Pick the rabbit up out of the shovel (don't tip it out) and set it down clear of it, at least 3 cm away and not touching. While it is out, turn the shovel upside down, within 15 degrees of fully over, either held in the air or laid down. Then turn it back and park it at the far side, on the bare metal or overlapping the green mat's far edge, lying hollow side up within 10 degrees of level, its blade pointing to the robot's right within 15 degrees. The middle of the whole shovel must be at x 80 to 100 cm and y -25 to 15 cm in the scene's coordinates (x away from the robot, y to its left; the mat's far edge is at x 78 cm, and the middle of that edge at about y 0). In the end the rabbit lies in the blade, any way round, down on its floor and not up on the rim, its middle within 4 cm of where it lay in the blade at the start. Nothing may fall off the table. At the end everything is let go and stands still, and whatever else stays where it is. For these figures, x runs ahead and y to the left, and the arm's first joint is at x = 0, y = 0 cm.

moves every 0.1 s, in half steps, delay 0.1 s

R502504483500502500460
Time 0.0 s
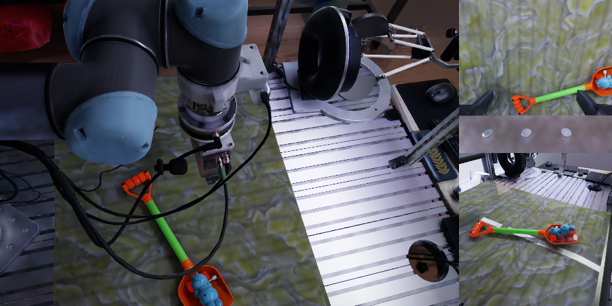C563 R498651327499600501473498596107

R503510466500504500460
R506520427501520497471
R506524404500534496490
R508530382500556493500
R508530382499568491500
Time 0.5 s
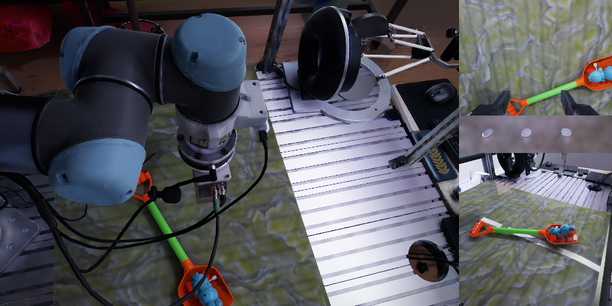C563 R500656311500600501491499600065

R507528385498580489500
R508526391497582490500
R508526391495584491500
R507528389495582491500
R507538385493578492500
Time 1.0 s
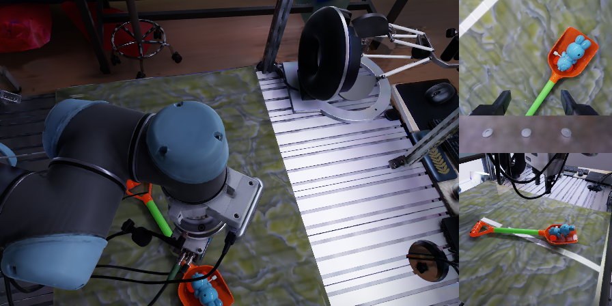C563 R501663285507600496553500585065

R507546385494572494500
R507574405495552496500
R504594428497534499500
R502588464497514499500
R502564483500506500500
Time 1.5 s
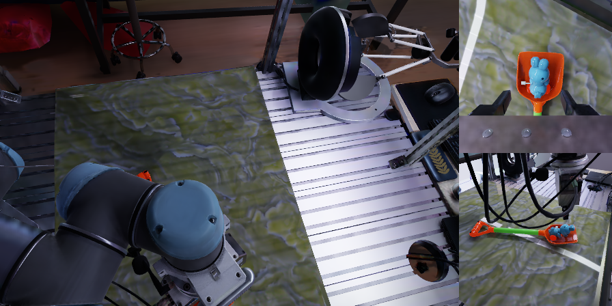C563 R503679265507599490581500559065

R500532500
R500514500
hold
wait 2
R501520497
R501540495
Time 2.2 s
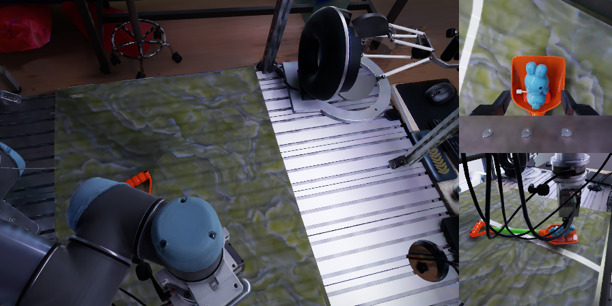C563 R503684265508599490581500559065

R503556494
R503558494498502501500
R502546496
R502534496
R502516499
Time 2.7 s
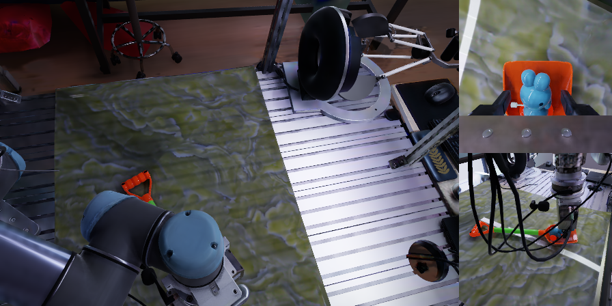C563 R503694264507599489581500558065

R500508500
hold
hold
hold
R500500500499500498460
R500500500499500498460
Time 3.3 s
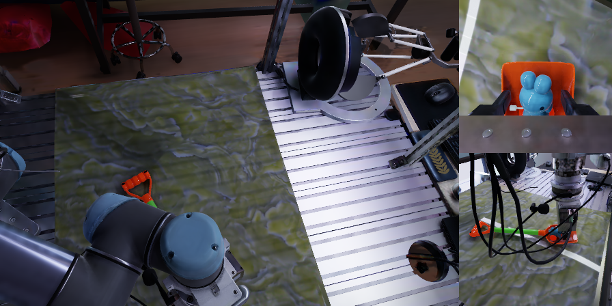C563 R503696264507599489581500558051

R500498500500500500460
R502496499500500500462
R502498499500500500462
R500502500500500500462
R500484500
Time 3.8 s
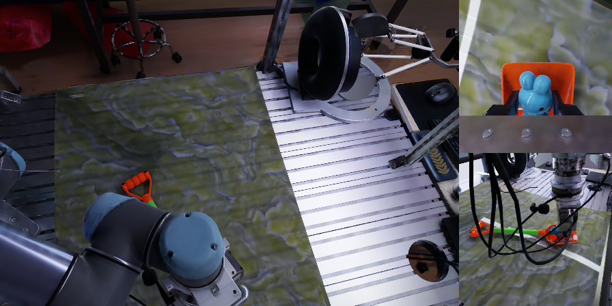C563 R503695264508599489581500558039

R500468500
R518430503503502501490
R534408506505504501490
R582424517517514509490
R615464526528520516490
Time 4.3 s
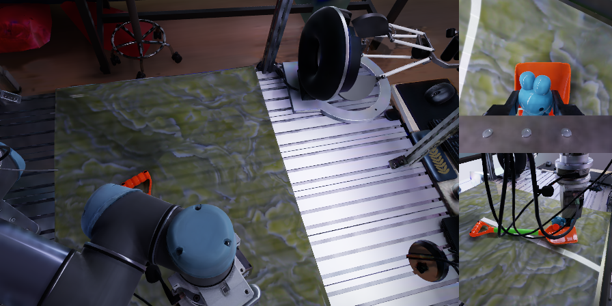C563 R509681265505600493583500556039

R641512531535526521490
R636532532534526519490
R604570523524520514490
R574590515516512507490
R529586506506504503490
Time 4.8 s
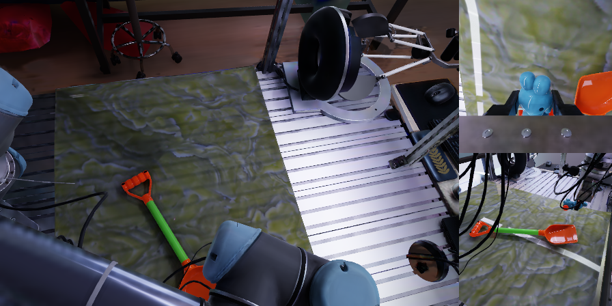C563 R535690271493599515591500541039

R515562503
R500536500
R500532500
R500518500
R500512500
